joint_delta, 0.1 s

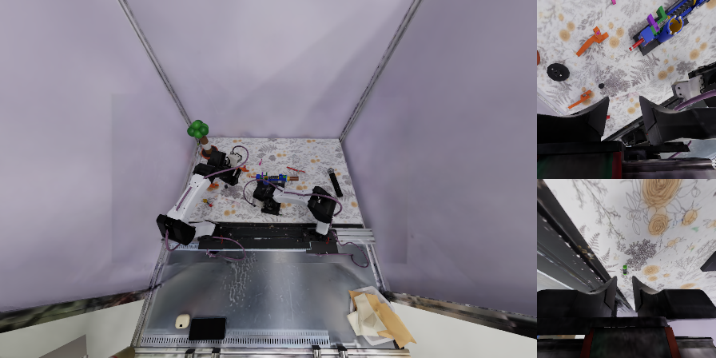R joints 64 104 71 -58 -1 -13, 128 -53 45, -1 -1 -100, 97 -22 0, 33. L joints -18 72 71 -56 10 14, 270 201 203, 47 -33 -82, -57 -82 1, 60. Camera -175 -4 972, 50 0 -87, 1 -100 0

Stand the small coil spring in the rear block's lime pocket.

R498518485536502505499 L500500500500500500499
